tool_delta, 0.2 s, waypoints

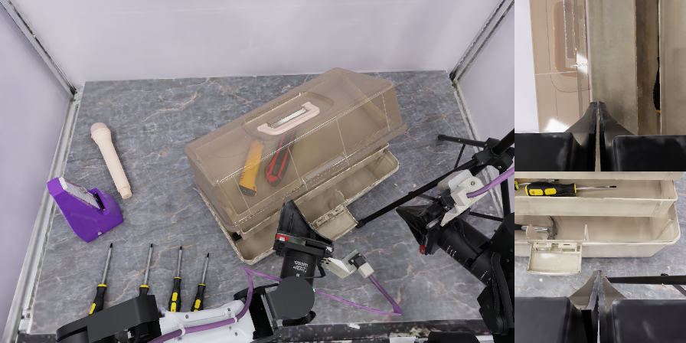R 257 615 232, -52 32 79, 84 0 55, 0. L 55 621 245, 23 -1 97, -5 100 3, 0. Camera 842, -1 89 45, 100 1 0

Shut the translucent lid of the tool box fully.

R500500500 L507534492495498494500
